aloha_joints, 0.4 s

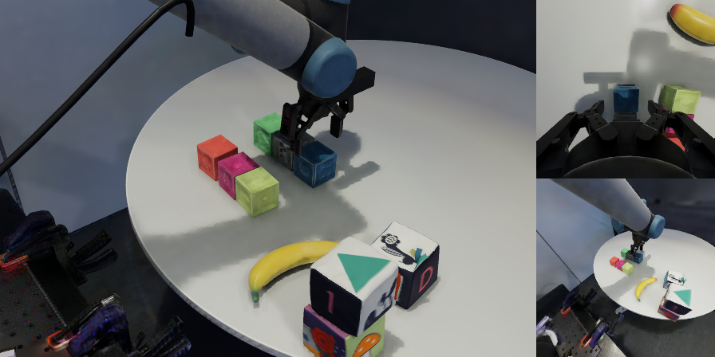R joints -189 -52 90 -128 -90 81, 683 26 76, 0 0 -100, -100 0 0, 85. Camera 40 -646 719, 49 62 -62, 78 -62 0
[-3.302, -0.905, 1.573, -2.238, -1.570, 1.409, 1.00]

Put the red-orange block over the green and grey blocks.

[-3.217, -0.983, 1.723, -2.310, -1.570, 1.487, 1.00]
